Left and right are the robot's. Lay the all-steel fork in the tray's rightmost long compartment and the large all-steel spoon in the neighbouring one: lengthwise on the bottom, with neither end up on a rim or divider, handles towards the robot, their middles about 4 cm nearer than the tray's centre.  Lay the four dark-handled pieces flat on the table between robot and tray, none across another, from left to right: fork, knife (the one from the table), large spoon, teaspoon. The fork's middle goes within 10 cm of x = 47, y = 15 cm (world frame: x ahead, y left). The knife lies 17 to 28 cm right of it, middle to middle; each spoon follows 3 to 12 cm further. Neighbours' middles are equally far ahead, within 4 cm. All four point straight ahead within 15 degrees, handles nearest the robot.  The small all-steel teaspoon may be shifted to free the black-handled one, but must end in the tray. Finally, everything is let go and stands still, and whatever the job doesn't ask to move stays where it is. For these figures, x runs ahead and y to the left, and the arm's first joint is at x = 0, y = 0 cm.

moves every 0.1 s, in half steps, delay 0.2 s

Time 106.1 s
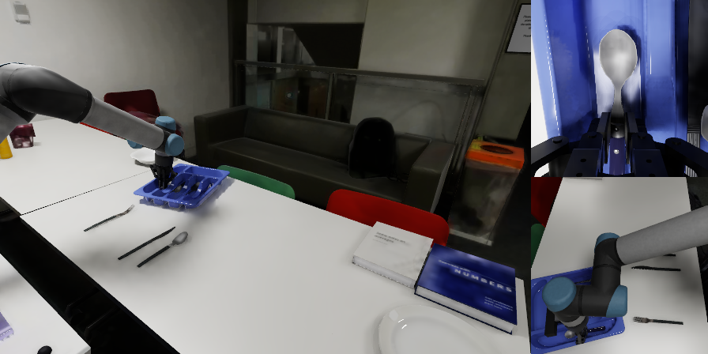C524 R392650546483598506591518463012

R511378480
R520368460
R528366440
R533368426
R535370417
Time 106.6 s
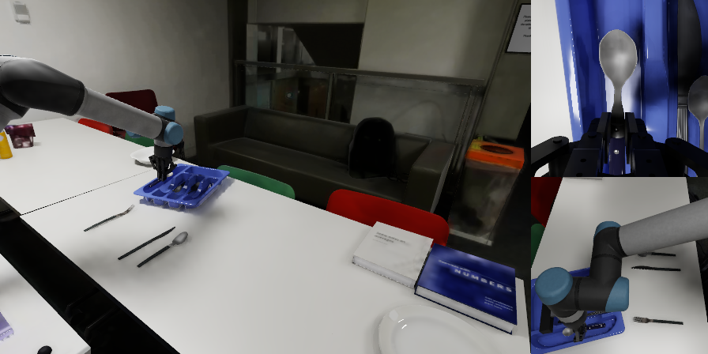C524 R394636543483598506591518463012

R537372411
R527402432
R519432451
R510460472
R504478485
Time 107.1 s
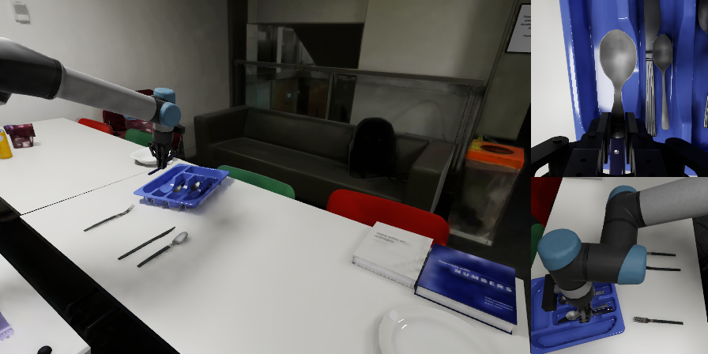C524 R399619532483598506591518463012

R502488491
R501492496
R500496497
hold
hold
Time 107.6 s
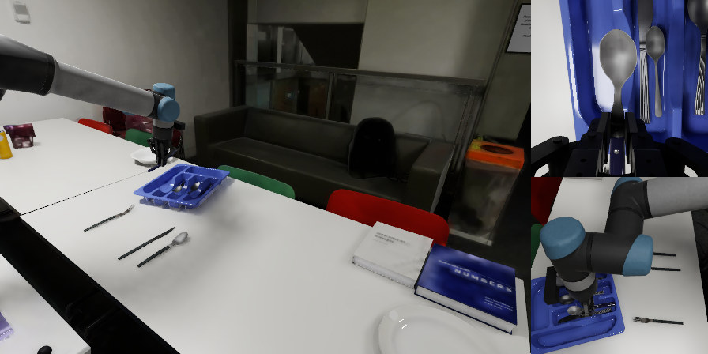C524 R399616530483598506591518463012

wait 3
R515508489
R556524450498504499490
R611550390498508499490
R667576316498514499490
R646568335500512500490
R666586276500516500490
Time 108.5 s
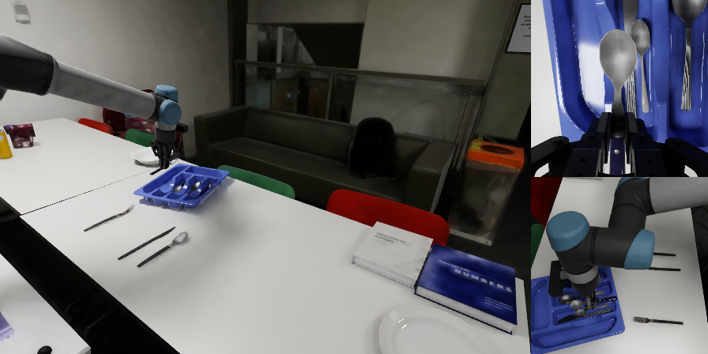C524 R408620522484598506591517461012

R620564326500512500490
R632582267500516500490
R596562317500512500490
R601578257500516500490
R573560311500512500490
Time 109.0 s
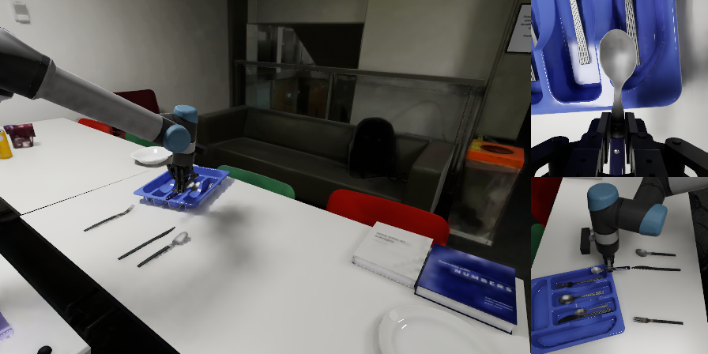C524 R430632492484598507587517455012

R569572259500516500490
R555580229500518500490
R538564277500514500490
R521564274502514501490
R503556298502512501490
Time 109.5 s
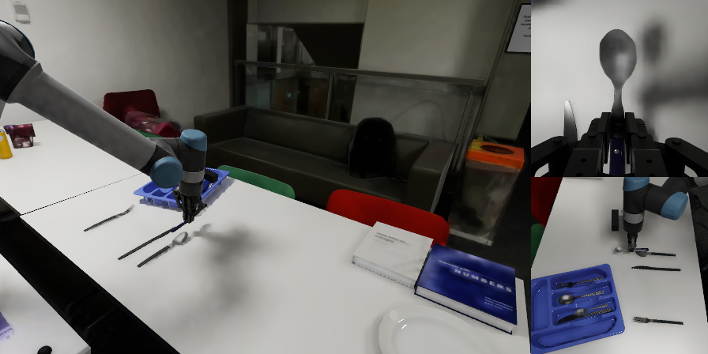C524 R441642457485598509584517448012

R497546334502510501490
R493532383500508500490
R494518428
R496510463
R498504483
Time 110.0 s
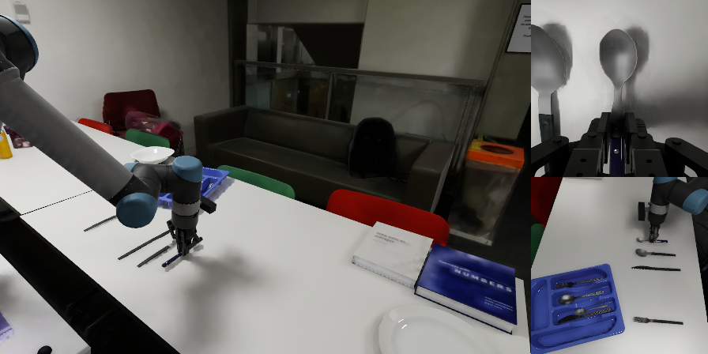C524 R441649432485598510581518444012

R499502492
R501500496
hold
hold
hold
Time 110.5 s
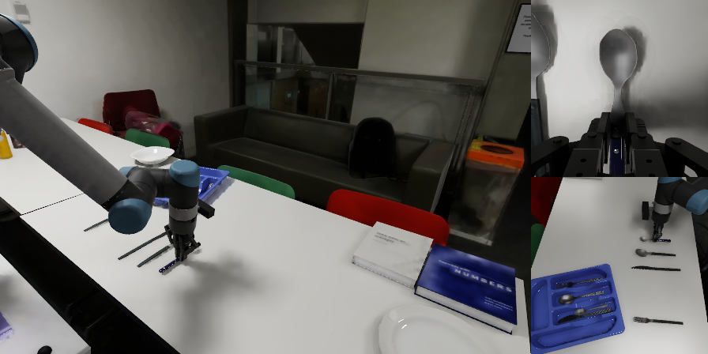C524 R441650429485598510580518443012

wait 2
R499500502500500500514
R499500502500500500512
R499500502500500500512
R500500500500500500512
R500500500500500500508
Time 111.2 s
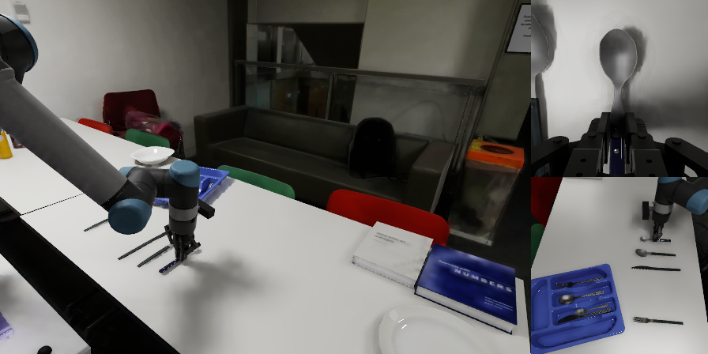C524 R441650429485598510580518443016

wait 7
R500484500
R500468500
R483428512504500495540
R467390525508500491540
R450360536510502485540
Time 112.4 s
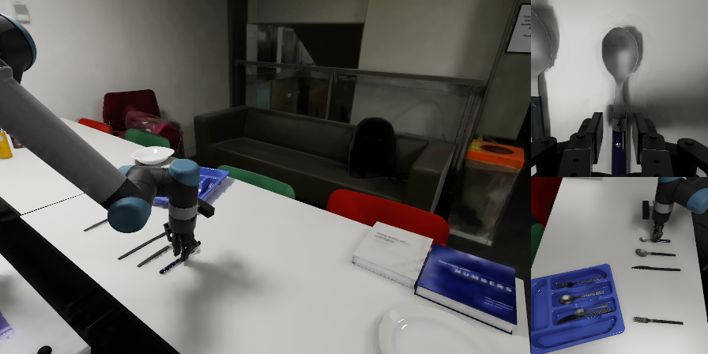C524 R441648429485598510580518443024

R437344542511502483540
R431334547512502482540
R444374537509502486535
R442372535510502485522
R441368537510502485521
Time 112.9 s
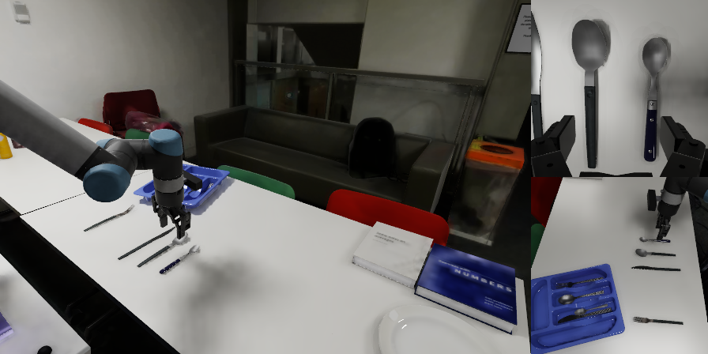C524 R434626435494599515581514443064

R436354540511502483513
R429342545512502482500
R426336546512502482500
R442374535509502486500
R442372535509502486500
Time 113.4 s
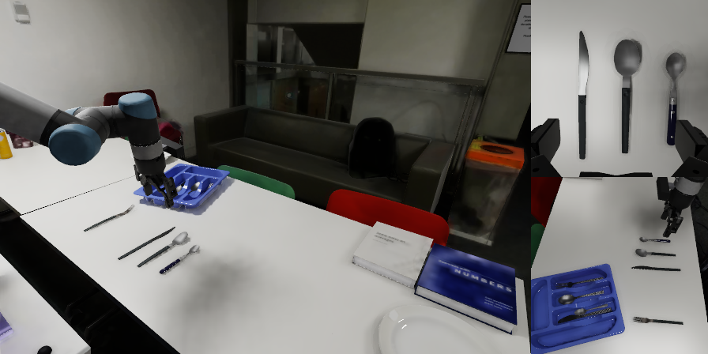C524 R425604441503598521582510443085

R441368537510502485500
R437352542511502483500
R432340545512502482500
R447374536510500485500
R447370536510500485500
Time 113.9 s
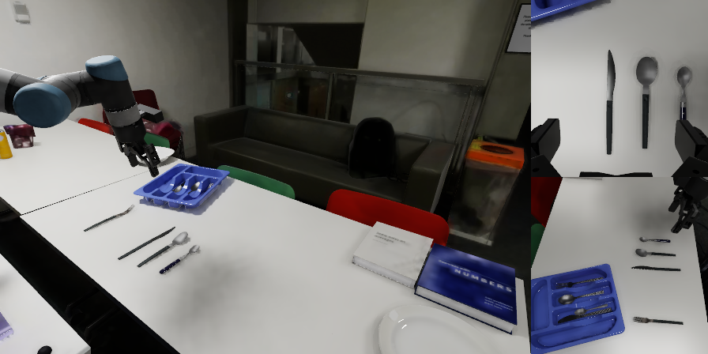C524 R415583447511596525582506443085

R444366537510502485500
R440350541511502483500
R435338545512502482500
R448372535510502485500
R463412524506502489500
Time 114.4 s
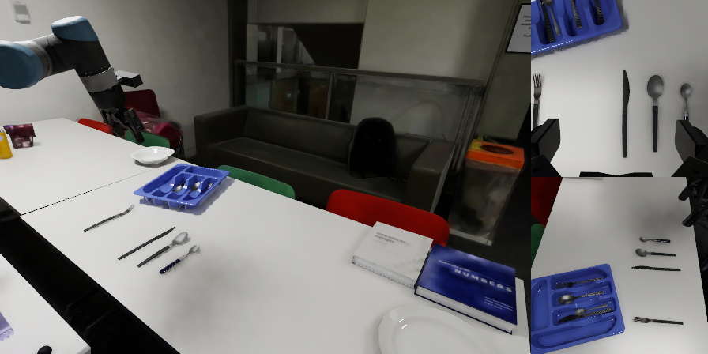C524 R407563453519593530582502442085

R479448513505500494500
R489474507
R496488505
R499494502
hold
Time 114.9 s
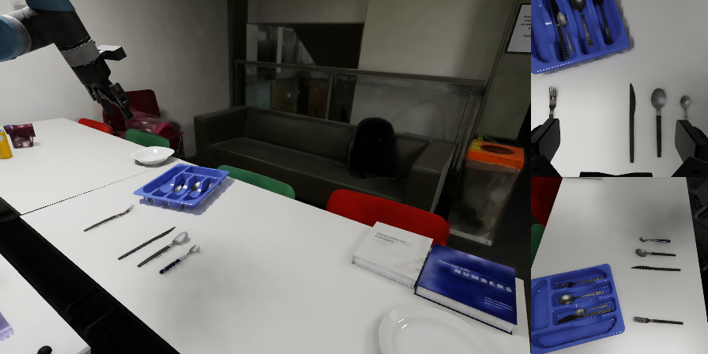C524 R402552455523591533582500442085

hold
hold
hold
hold
hold
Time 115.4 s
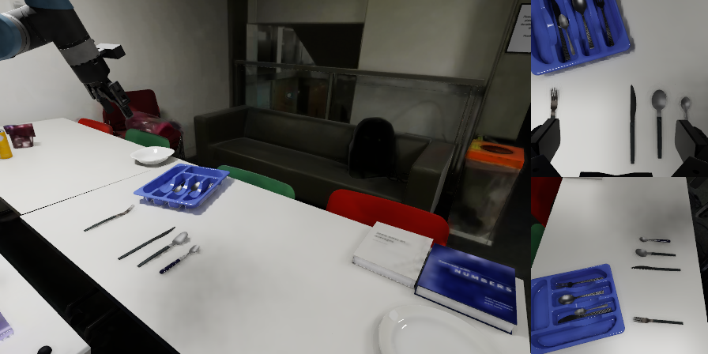C524 R402551456523591534582500442085

hold
hold
hold
hold
hold
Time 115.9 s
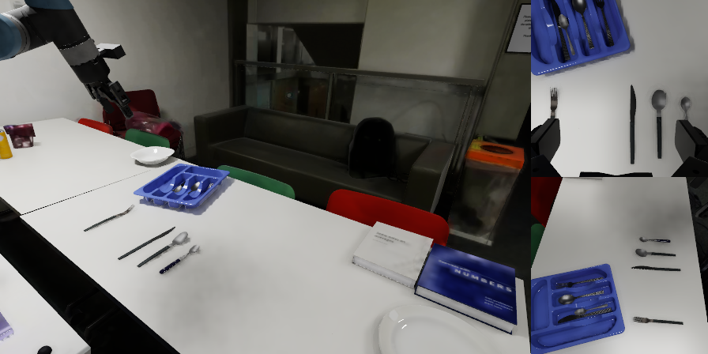C524 R402551456523591534582500442085

hold
hold
hold
hold
